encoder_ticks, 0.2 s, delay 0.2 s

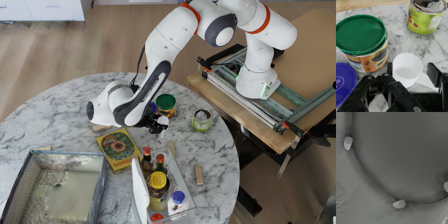R joints -6 54 -5 -79 4 79 -1, 471 -76 44, -80 16 -58, 20 98 0, 60. Camera 984 607 1018, -42 -54 -73, -78 62 0
1978,2665,1991,1151,2097,2949,2035,60

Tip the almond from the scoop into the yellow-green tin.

1983,2636,1991,1107,2079,2978,2020,60
